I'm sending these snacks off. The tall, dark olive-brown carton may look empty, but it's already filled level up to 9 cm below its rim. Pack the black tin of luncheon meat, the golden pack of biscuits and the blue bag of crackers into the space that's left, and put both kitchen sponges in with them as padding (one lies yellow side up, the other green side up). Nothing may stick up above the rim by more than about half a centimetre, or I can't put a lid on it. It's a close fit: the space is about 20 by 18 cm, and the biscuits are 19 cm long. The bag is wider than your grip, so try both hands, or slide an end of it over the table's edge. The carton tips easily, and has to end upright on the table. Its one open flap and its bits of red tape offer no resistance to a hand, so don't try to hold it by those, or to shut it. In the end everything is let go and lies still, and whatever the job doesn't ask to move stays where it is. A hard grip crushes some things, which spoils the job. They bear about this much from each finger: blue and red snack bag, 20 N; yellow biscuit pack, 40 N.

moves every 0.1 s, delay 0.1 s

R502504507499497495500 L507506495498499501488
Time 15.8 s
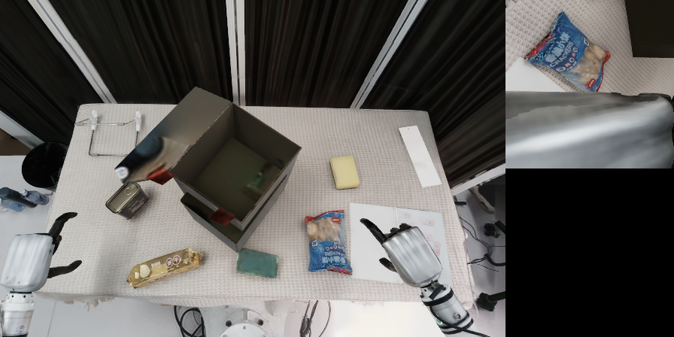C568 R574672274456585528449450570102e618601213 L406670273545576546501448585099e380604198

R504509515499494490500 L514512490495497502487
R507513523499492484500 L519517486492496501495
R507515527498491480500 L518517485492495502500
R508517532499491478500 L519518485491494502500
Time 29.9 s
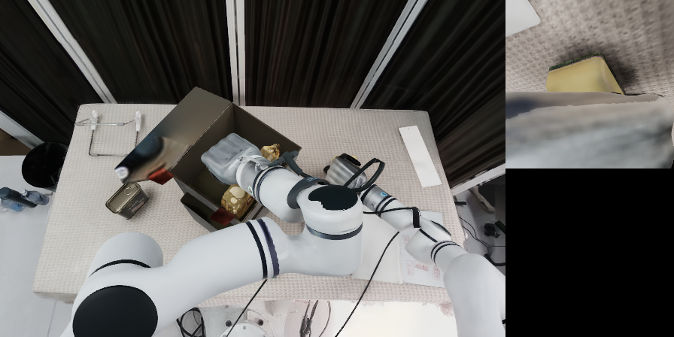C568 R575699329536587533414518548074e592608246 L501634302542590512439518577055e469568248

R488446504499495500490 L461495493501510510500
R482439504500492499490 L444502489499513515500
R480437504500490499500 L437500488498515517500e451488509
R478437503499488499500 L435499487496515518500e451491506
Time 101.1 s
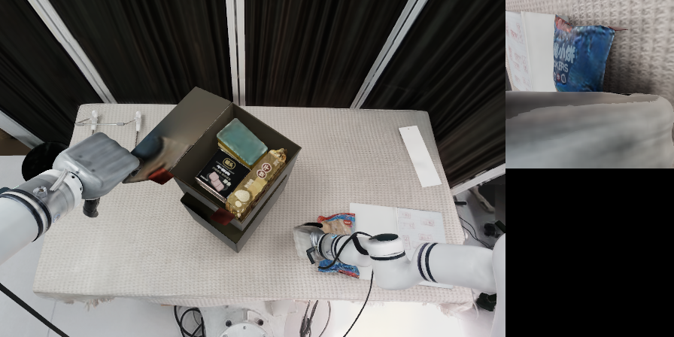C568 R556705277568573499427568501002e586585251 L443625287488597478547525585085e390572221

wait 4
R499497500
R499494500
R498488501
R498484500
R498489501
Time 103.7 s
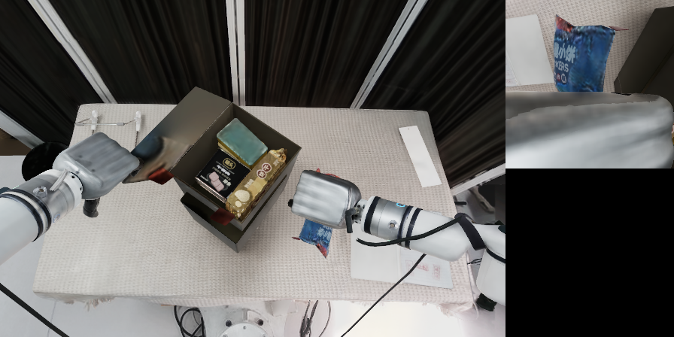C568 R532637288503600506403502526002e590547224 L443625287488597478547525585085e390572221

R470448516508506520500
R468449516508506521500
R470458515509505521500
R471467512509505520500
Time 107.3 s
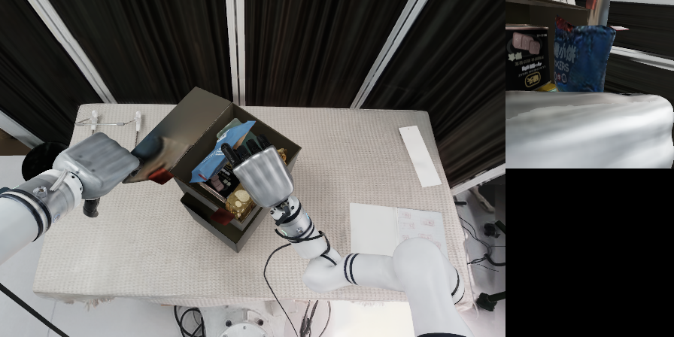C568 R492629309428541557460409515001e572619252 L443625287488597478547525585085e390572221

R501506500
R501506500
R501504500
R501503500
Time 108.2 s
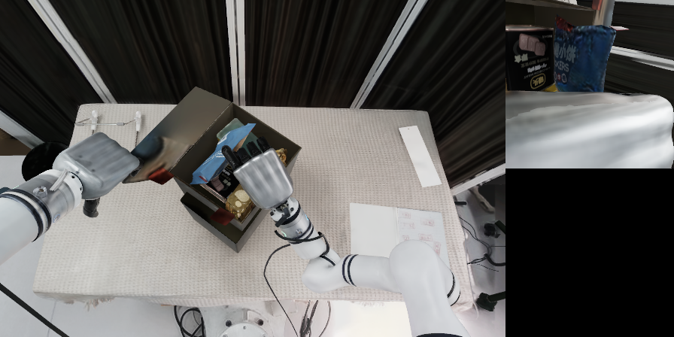C568 R493631309429541557460409515001e571620252 L443625287488597478547525585084e390572221

hold
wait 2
R500500500501500500540
R500500500501500500540
R500500500500500500526
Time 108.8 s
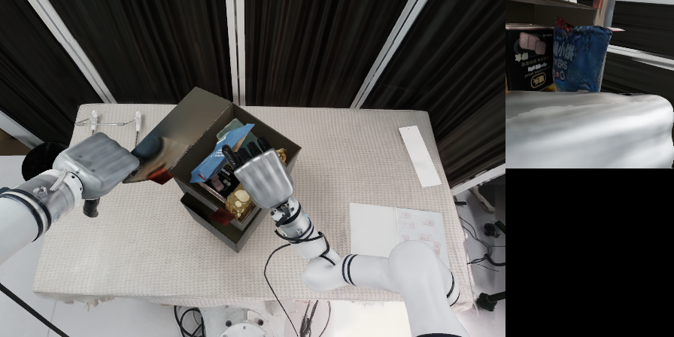C568 R493631309429541557460409515033e571621252 L443625287488597478547525585084e390572221

R500500500500500500510
R500500500500500500505
hold
hold
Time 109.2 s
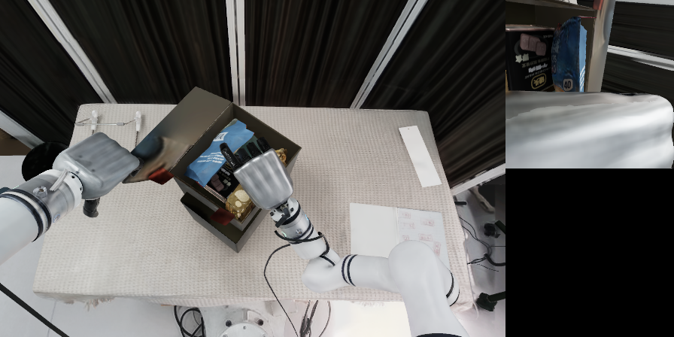C568 R493631309429541557460410515037e572620252 L443625287488597478547525585084e390572221

hold
R502502499498501499500
R504504497495501497500
R506506496492501496500
R507508496491501495500
R508508495491500495500
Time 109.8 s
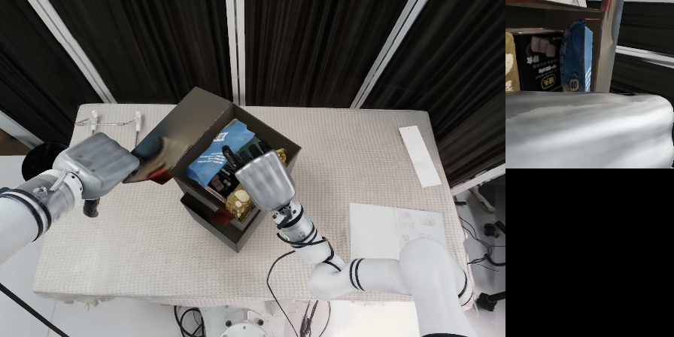C568 R495634307432550554456414524037e576616252 L443625287488597478547525585084e390572221

R508506495491500495500
R507504496493501495500
R504502498496500498500
R504501498497500498500
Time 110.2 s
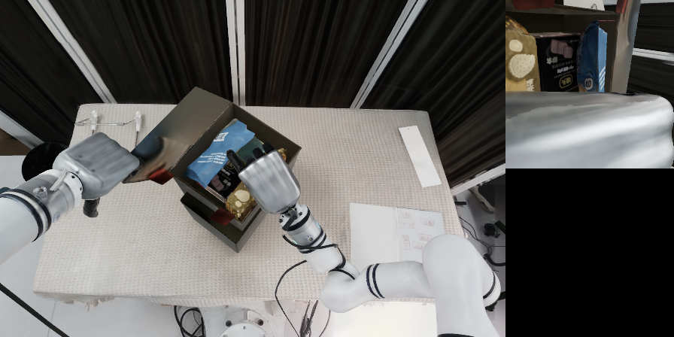C568 R497635306435559548451419532037e581610252 L443625287488597478547525585084e390572221

R506502497496501496500
R506501496496500496500
R506501497496500496500
R505501498497500497500
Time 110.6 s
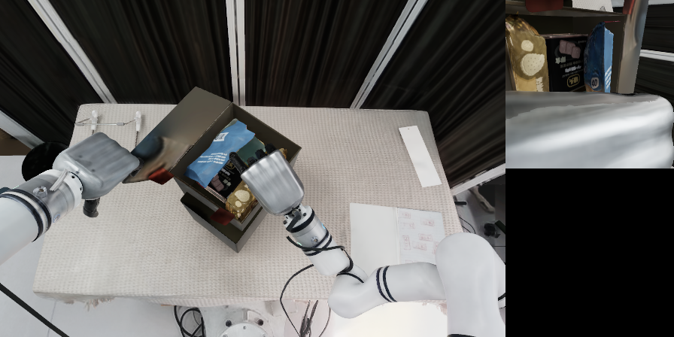C568 R499636304438564545447424536037e583606252 L443625287488597478547525585084e390572221

R502500499
hold
hold
hold
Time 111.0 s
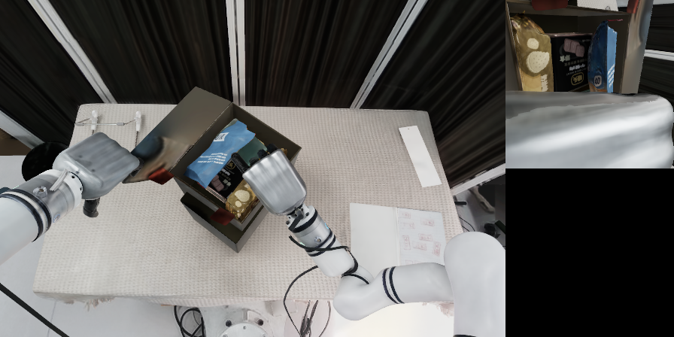C568 R500636304439565545446424537037e584603252 L443625287488597478547525585084e390572221

R503498498498500498500
R505495496496500495500
R507487495493501491500
R507482494490500489500
R505477496489500487500
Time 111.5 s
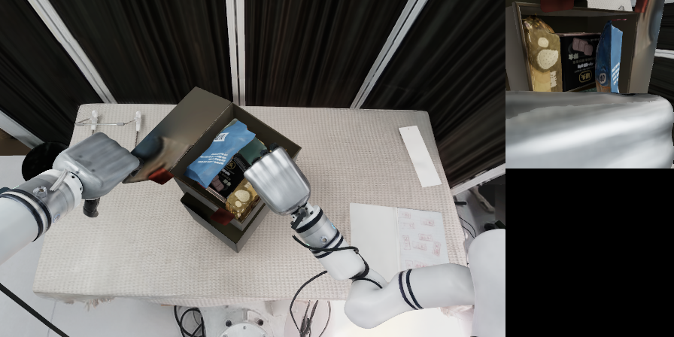C568 R503632302450579536437438547037e586587250 L443625287488597478547525585084e390572221

R504478498490500485500
R501482498493499488500
R500487500495499491500
R499493500497500495500
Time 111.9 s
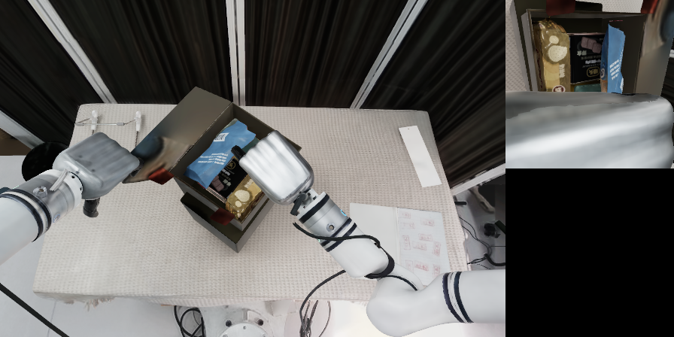C568 R504626301463589527428454552037e586569246 L443625287488597478547525585084e390572221

R499495500
hold
hold
hold
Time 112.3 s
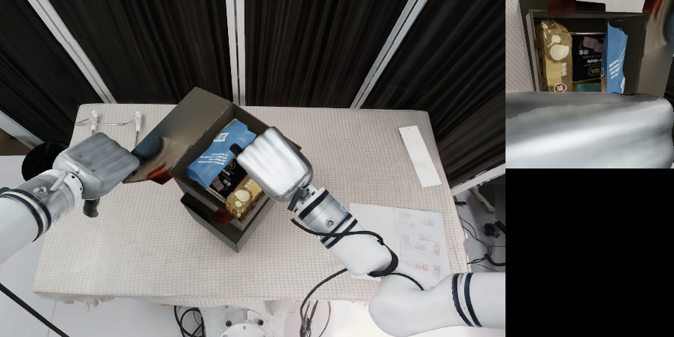C568 R504626301463589526428455552037e585564244 L443625287488597478547525585084e390572221

R490499505496500495466
R482498510492500489466
R476496513492499488491
R477498513493499489507
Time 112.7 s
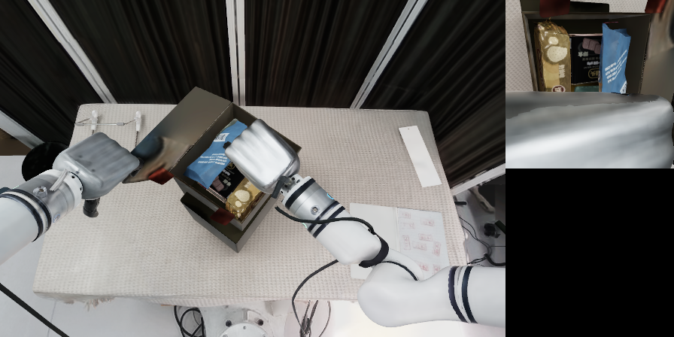C568 R497626305476596517423471556003e577557242 L443625287488597478547525585084e390572221

R481500511494499491500
R489500507496500495500
R493503505497500496500
R493507505497500495500
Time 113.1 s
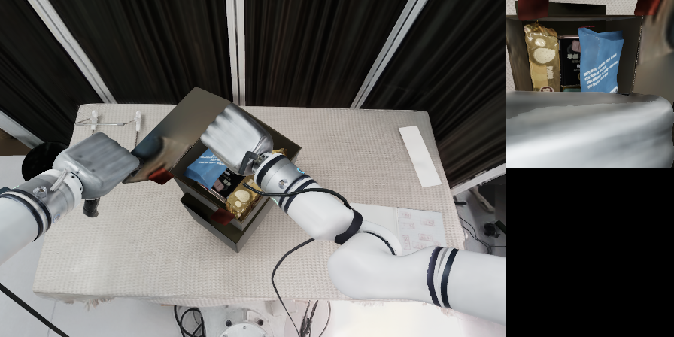C568 R493626308484598511421480557003e570552241 L443625287488597478547525585084e390572221

R492507504497500495500
R493506503497500496500
R495505503498500497500
R497503502
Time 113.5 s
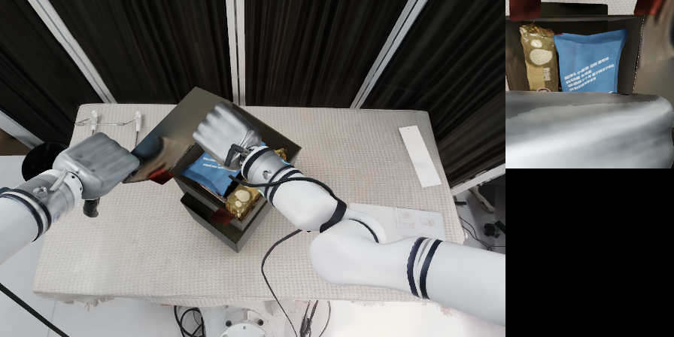C568 R490628309489599508420487558003e565551241 L443625287488597478547525585084e390572221

R498505501499500499500
R499507501
R499508501499500498500
R500505501
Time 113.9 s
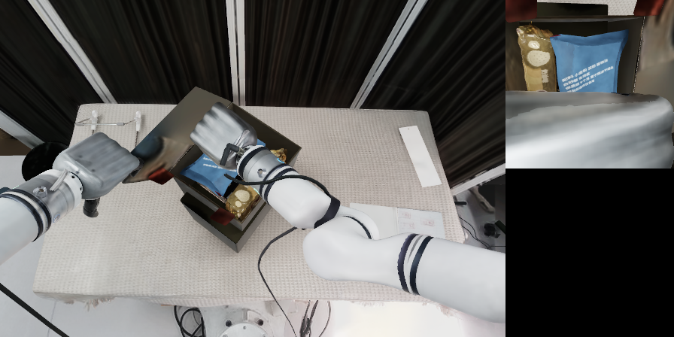C568 R489631310491599507420489558003e563551242 L443625287488597478547525585084e390572221

hold
hold
hold
R500503500
R500506500
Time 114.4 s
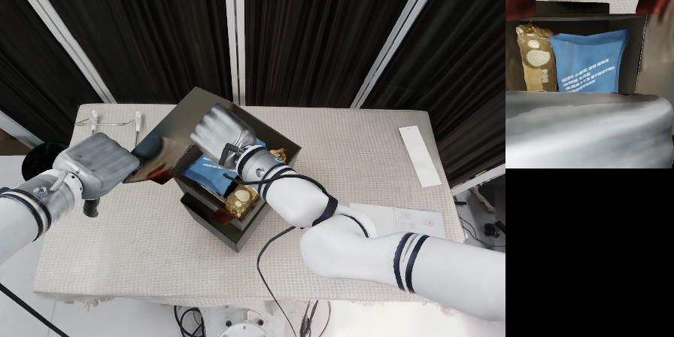C568 R489631310492599506419489558003e562552242 L443625287488597478547525585084e390572221

R501507500
R502507499
R502506498
R502506497
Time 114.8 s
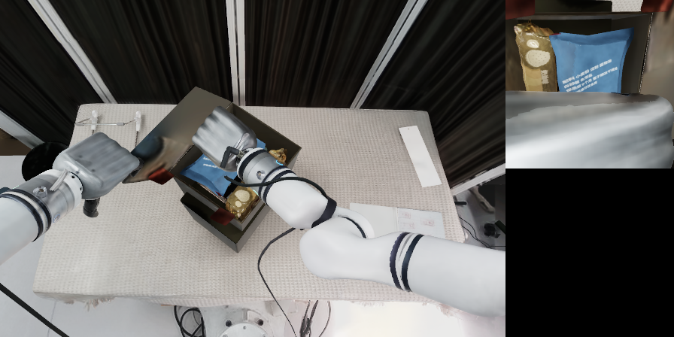C568 R490634310492599507420490558003e563553243 L443625287488597478547525585084e390572221

R502506497
R502505498
R503504497
R503504497
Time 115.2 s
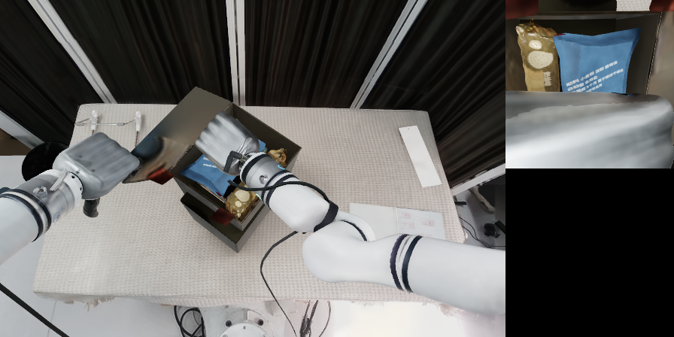C568 R491636309492599506419490558003e563554244 L443625287488597478547525585084e390572221

R503504496
R503503497
R503504497
R504504497
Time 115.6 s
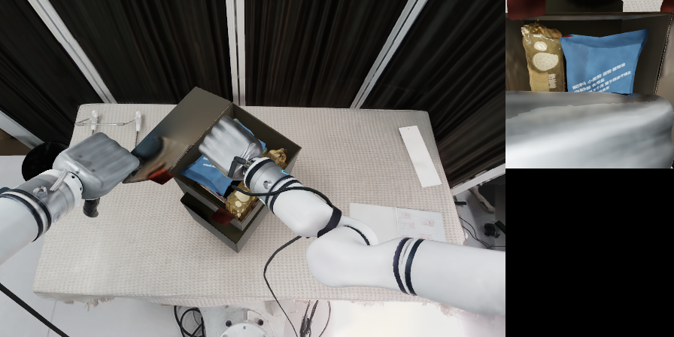C568 R493638307492599507420490558003e565555244 L443625287488597478547525585084e390572221

R504505497
R503505497
R503505497
R503505496
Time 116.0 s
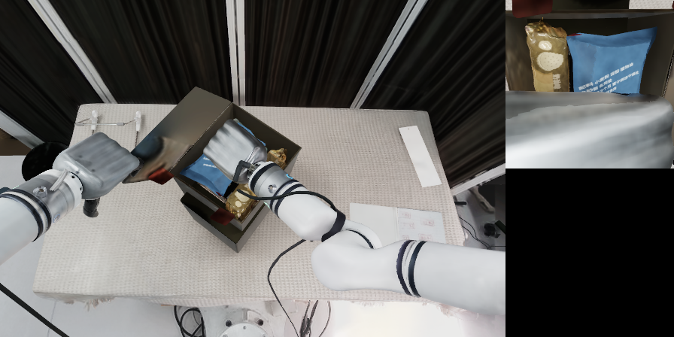C568 R495640306492599507420490558003e566556245 L443625287488597478547525585084e390572221

R503505496
R502504497
R502504497
R503505497
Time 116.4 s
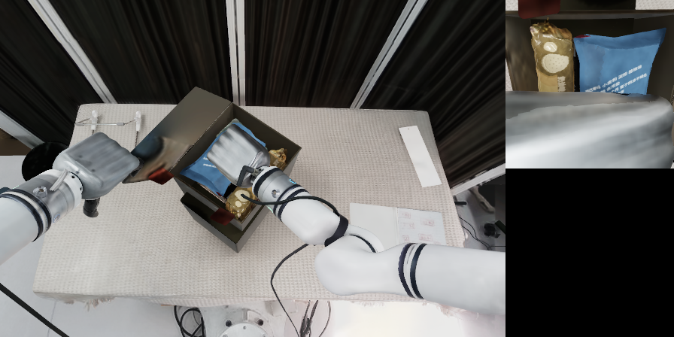C568 R496641305492599507419490558003e567557245 L443625287488597478547525585084e390572221

R503505497
R501503498
hold
hold
